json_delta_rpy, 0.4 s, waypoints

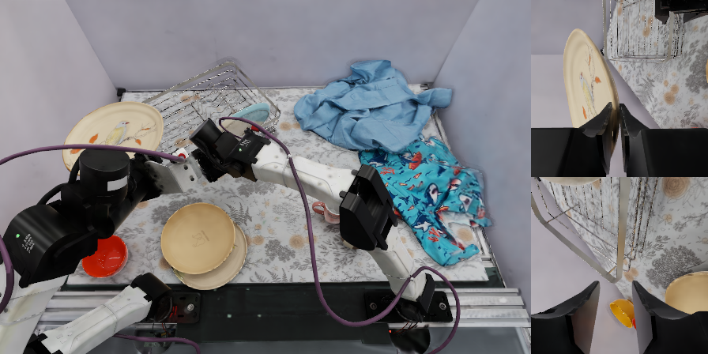R 334 205 160, 58 38 -72, -57 -44 -70, 34. L 205 272 350, 87 -11 -48, -49 -35 -80, 7. Camera -128 22 849, 52 2 -86, 0 -100 -2

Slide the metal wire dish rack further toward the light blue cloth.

{"right": {"position": {"x": 6.9, "y": 4.2, "z": -6.8}, "rotation": {"roll": -0.7, "pitch": -0.4, "yaw": -4.5}, "grip": 0.38}, "left": {"position": {"x": 2.2, "y": 11.3, "z": 31.9}, "rotation": {"roll": 0.5, "pitch": -4.1, "yaw": 0.2}, "grip": 0.00}}
